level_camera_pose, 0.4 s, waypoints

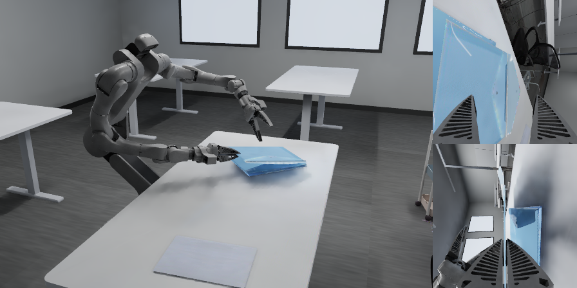R 106 741 1883, 93 13 35, -12 99 -5, 5. L 256 660 1982, 42 59 -69, 32 -80 -50, 118. Camera 838, 0 34 94, 100 0 0
R527685721593513535488599495005 L564665745542559431532420450118

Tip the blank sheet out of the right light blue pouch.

R529687728593514535487599495000 L567666755544559432532419451120
